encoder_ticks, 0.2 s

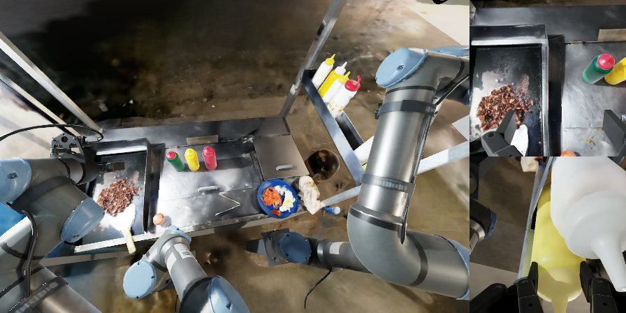R joints -111 -91 -58 -144 71 -40, 234 -640 526, -46 -18 -87, 38 -93 -1, 44. L joints -45 -53 -111 -84 70 40, 374 365 420, 49 1 -87, -1 -100 -1, 88. Camera 67 3 982, 46 -15 -88, -17 -98 8
783,1015,1394,409,2855,1588,44,1532,1448,782,1096,2846,2509,88

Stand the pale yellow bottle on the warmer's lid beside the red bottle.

783,1015,1394,409,2855,1588,64,1532,1448,782,1096,2846,2509,88
